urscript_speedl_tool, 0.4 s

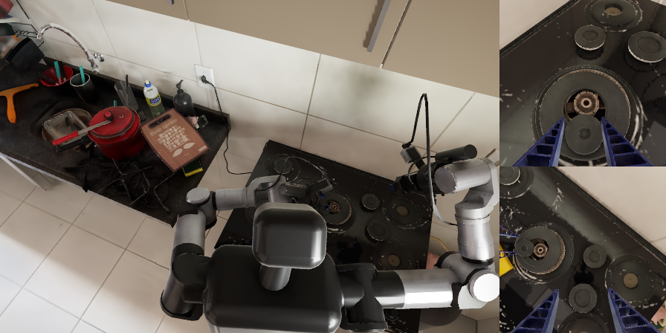R 484 891 504, -16 86 48, 95 0 32, 52. L 291 1081 532, 77 60 21, 26 0 -96, 41. Camera 1162, -1 84 54, 100 1 0

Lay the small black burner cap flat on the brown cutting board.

speedl(in_tool([0.000, 0.000, 0.000, 0.00, 0.00, 0.00]), a=5) # right
rq_move(126) # right
speedl(in_tool([-0.062, 0.002, 0.034, -0.01, 0.04, 0.01]), a=5) # left
rq_move(92) # left
